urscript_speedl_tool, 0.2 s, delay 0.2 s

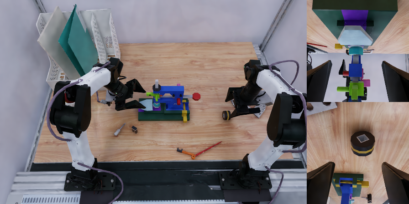R 336 841 497, -2 100 3, 6 4 -100, 75. L -60 826 532, 53 85 -1, 0 2 100, 76. Camera 920, -1 85 53, 100 1 0

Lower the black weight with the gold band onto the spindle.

speedl(in_tool([0.000, -0.002, -0.002, 0.01, 0.01, -0.02]), a=5) # right
rq_move(24) # right
speedl(in_tool([-0.002, 0.000, 0.001, 0.00, 0.00, 0.00]), a=5) # left
rq_move(24) # left
